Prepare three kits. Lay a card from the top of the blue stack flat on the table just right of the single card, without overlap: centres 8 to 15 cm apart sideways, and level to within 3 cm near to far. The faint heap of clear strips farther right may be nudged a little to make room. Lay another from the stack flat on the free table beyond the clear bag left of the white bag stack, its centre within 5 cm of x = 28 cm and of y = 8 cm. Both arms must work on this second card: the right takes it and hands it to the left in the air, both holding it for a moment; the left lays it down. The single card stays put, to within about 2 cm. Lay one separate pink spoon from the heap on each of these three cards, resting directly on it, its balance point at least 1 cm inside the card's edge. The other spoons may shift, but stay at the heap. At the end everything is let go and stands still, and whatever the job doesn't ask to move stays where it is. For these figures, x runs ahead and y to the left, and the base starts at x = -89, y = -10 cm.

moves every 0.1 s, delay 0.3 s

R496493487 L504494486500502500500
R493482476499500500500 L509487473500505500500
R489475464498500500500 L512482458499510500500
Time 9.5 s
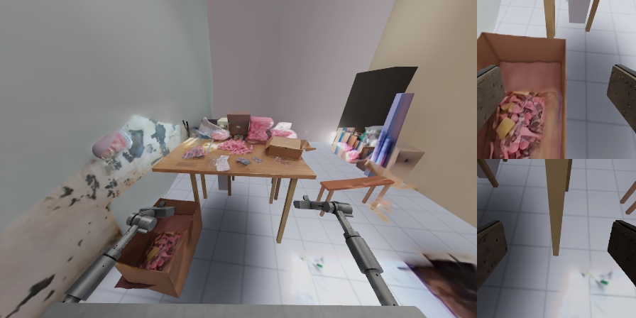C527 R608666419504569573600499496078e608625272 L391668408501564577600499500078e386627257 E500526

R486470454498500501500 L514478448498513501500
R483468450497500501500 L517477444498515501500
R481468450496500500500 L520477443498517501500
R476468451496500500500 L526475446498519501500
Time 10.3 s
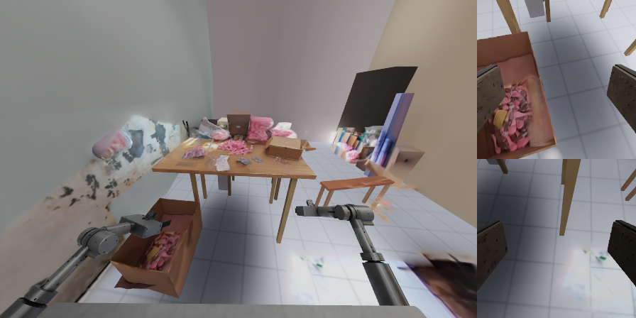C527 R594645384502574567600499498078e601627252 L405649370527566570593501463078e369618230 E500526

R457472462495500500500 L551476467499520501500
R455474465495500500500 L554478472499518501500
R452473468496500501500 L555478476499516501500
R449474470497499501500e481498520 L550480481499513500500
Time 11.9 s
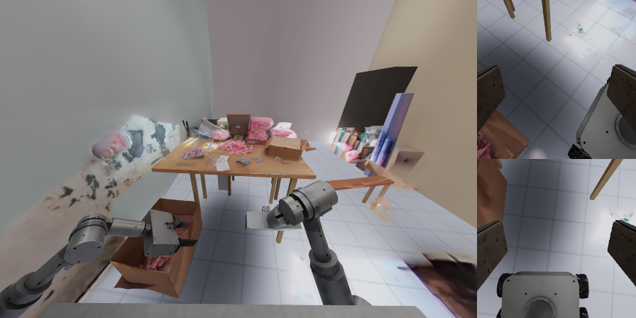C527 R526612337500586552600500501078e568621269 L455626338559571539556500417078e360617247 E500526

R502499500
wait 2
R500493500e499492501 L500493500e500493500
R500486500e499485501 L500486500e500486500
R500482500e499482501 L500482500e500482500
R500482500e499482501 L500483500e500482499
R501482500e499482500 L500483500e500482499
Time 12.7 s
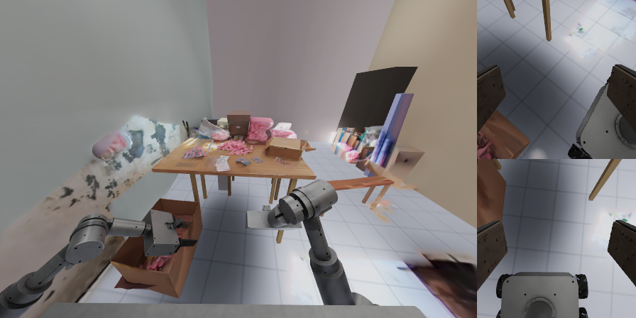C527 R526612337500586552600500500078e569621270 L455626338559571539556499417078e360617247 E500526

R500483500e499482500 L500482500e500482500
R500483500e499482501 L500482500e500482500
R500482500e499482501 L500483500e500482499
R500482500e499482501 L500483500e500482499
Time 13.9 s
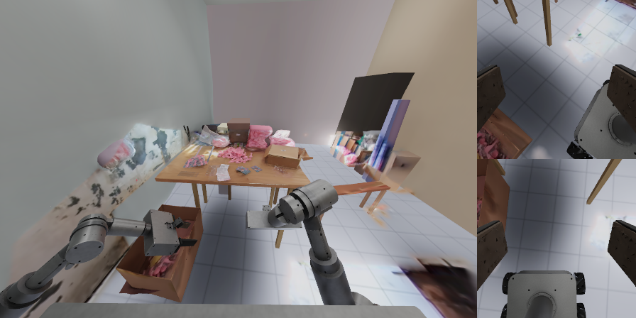C527 R526611337500586552600500500078e568621271 L455626338559571539556499417078e360617247 E500526

R500483500e499482500 L500483500e500482500
R500482500e499482500 L500483500e500482500
R500482500e499482501 L500482500e500482500
R500482500e499482501 L500482500e500482500
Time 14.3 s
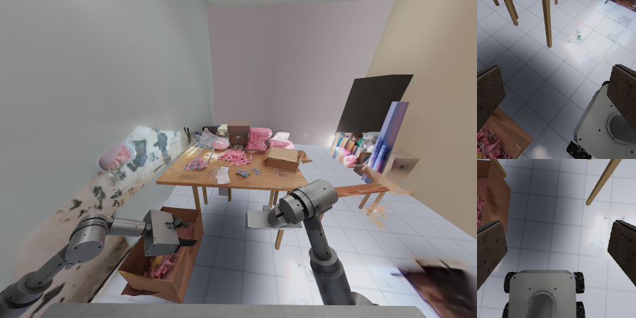C527 R526611338500586552600500500078e568621271 L455626338559571539556499417078e360617247 E500526

R500487500e499486500 L500486500e500486499
R500494500e499493500 L500494500e500493499
Re501496500 Le500496497
Re502497499 Le500496497
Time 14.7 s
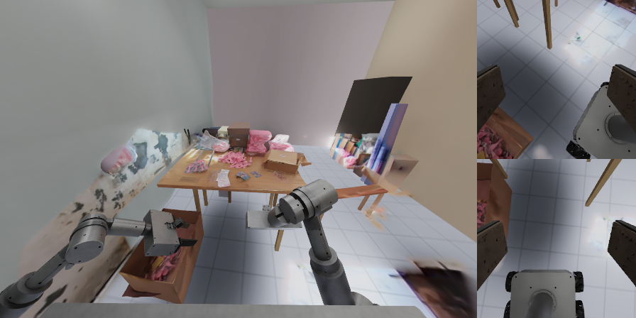C527 R527611338500586552600500500078e568621271 L455626338559571539556499417078e360617248 E500526

Re501497499 Le500496497
Re502497499 Le501496497
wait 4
B505500499
B510499499
B515499500
B518499500
B518499500
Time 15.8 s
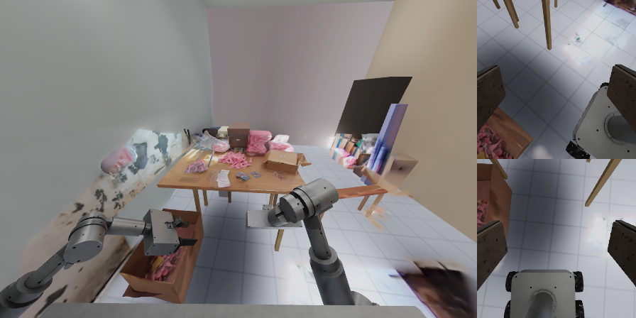C527 R527611338500586552600500500078e568621271 L455625338559571539556499417078e360617248 E500526

B518499500
B518499500
B518499500
B519499500
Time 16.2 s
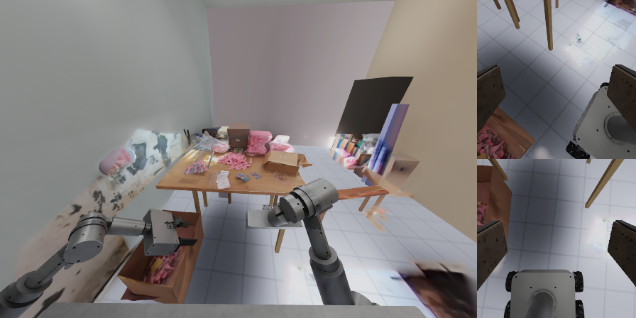C527 R527611338500586552600500500078e568621271 L455625338559571539556499417078e360617248 E500526

B519499500
B519499500
B518499500
B518499500
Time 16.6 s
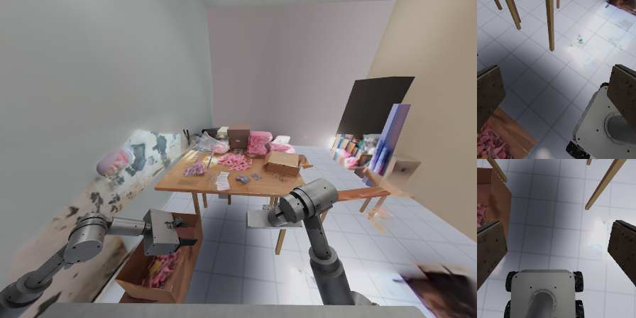C527 R527611338500586552600500500078e568621271 L455625338559571539556499417078e360617248 E500526

B518499500
B518499500
B518499500
B518499500
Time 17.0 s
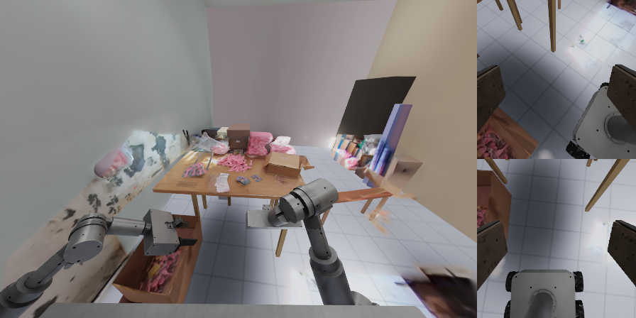C527 R527611338500586552600500500078e568621271 L455625338559571539556499417078e360617248 E500526

B518499500
B518499500
B519499500
B519499500
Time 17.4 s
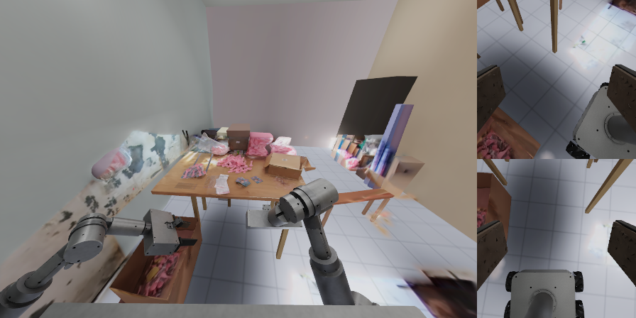C527 R527611338500586552600500500078e568621271 L455625338559571539556499417078e360617248 E500526

B519499500
B518499500
B518499500
B518499500
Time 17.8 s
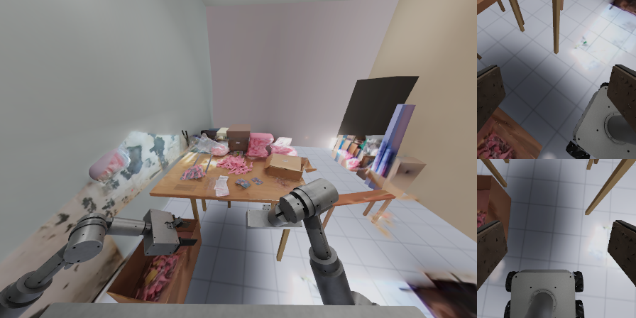C527 R527611338500586552600500500078e568621271 L455625338559571539556499417078e360617248 E500526

B518499500
B518499500
B518499500
B518499500
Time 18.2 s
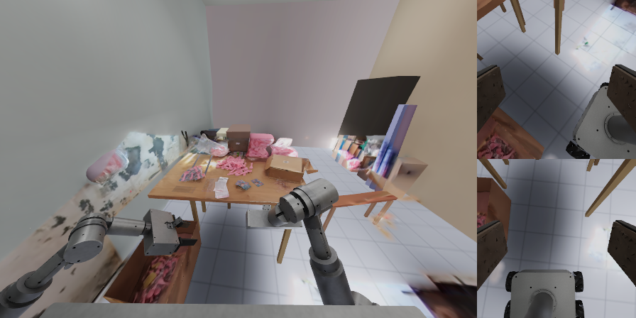C527 R527611338500586552600500500078e568621271 L455625338559571539556499417078e360617248 E500526

B519499500
B519499500
B519499500
B518499500
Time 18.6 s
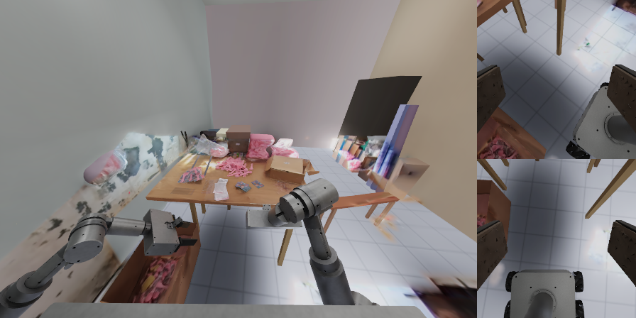C527 R527611338500586552600500500078e568621271 L455625338559571539556499417078e360617248 E500526

B518499500
B518499500
B518499500
B518499500
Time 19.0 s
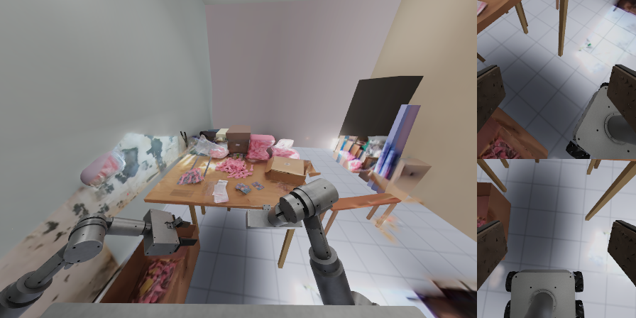C527 R527611338500586552600500500078e568621271 L455625338559571539556499417078e360617248 E500526

B518499500
B519499500
B519499500
B519499500
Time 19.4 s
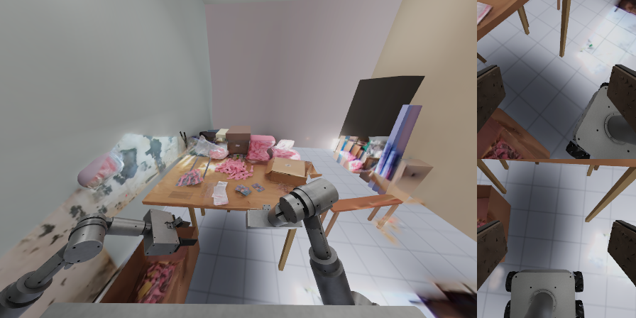C527 R527611338500586552600500500078e568621271 L455625338559571539556499417078e360617248 E500526

B518499500
B518499500
B518498500
B518498500
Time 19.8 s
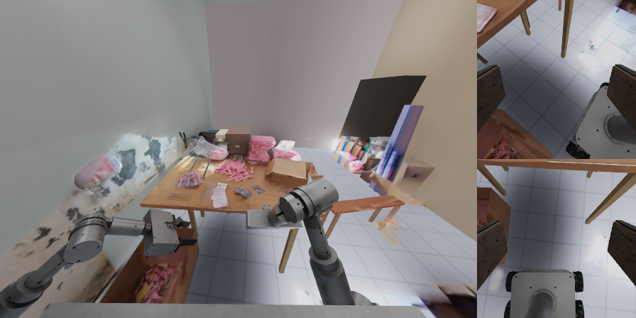C527 R527611338500586552600500500078e568621271 L455625338559571539556499417078e360617248 E500526

B518499500
B518499500
B519499500
B519499500
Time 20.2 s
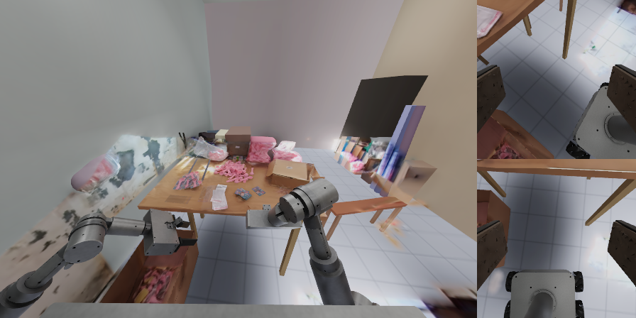C527 R527611338500586552600500500078e568621271 L455625338559571539556499417078e360617248 E500526

B519499500
B518499500
B518499500
B518499500
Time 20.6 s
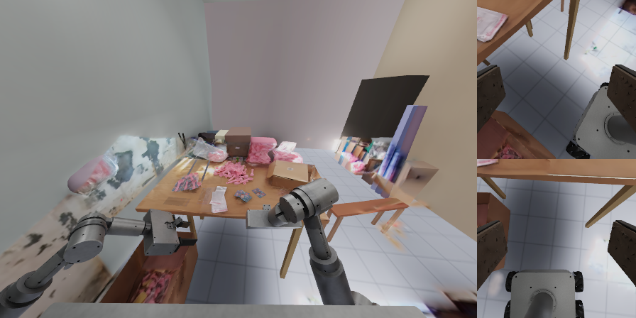C527 R527611338500586552600500500078e568621271 L455625338559571539556499417078e360617248 E500526

B518499500
B518499500
B518499500
B519499500
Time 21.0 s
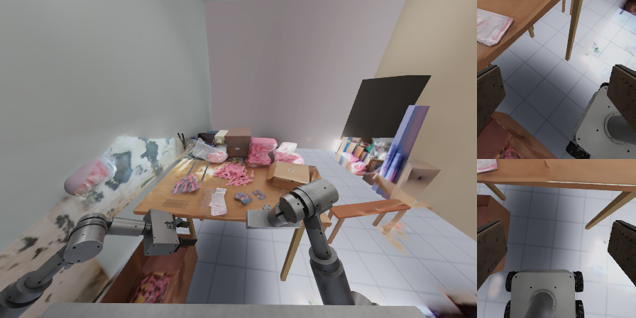C527 R527611338500586552600500500078e568621271 L455625338559571539556499417078e360617248 E500526

B519499500
B519499500
B518499500
B518499500
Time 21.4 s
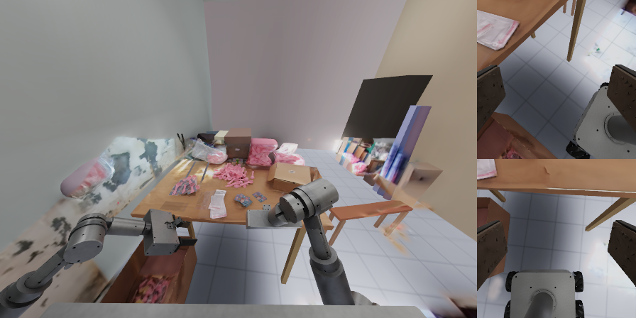C527 R527611338500586552600500500078e568621271 L455625338559571539556499417078e360617248 E500526

B518499500
B518499500
B519499500
B518499500
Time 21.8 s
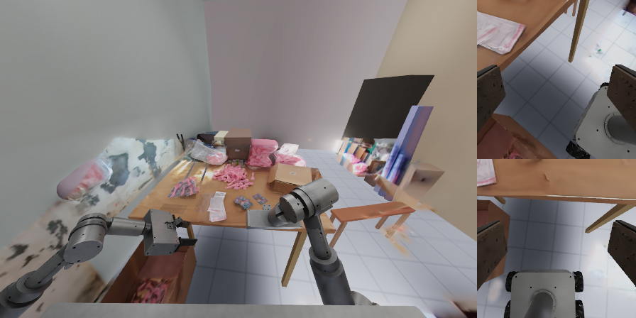C527 R527611338500586552600500500078e568621271 L455625338559571539556499417078e360617248 E500526

B518499500
B518499500
B518499500
B519499500
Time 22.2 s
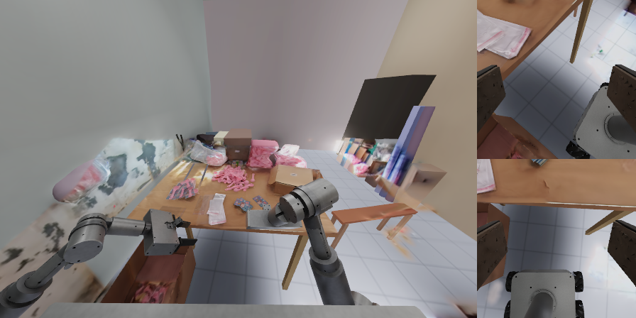C527 R527611338500586552600500500078e568621271 L455625338559571539556499417078e360617248 E500526

B519499500
B519499500
B518499500
B518498500
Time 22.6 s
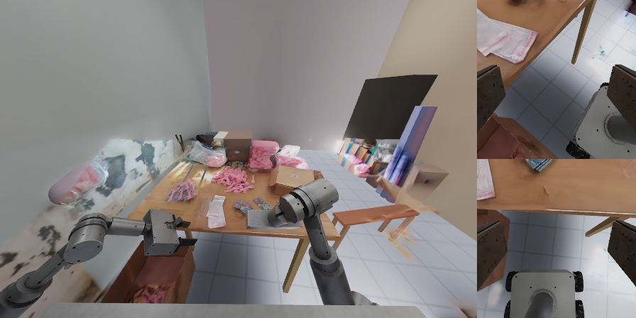C527 R527611338500586552600500500078e568621271 L455625338559571539556499417078e360617248 E500526

B518498499
B518499500
B518499500
B518499500
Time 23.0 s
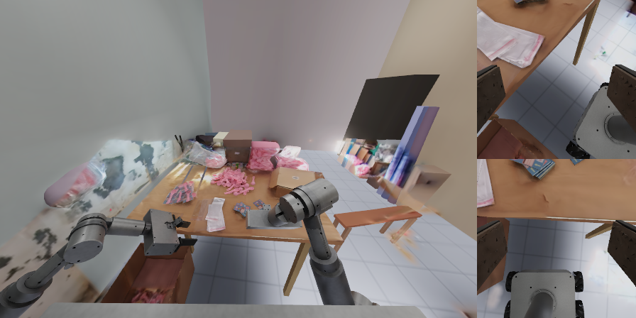C527 R527611338500586552600500500078e568621271 L455625338559571539556499417078e360617248 E500526

B519499500
B519499500
B519499500
B518499500
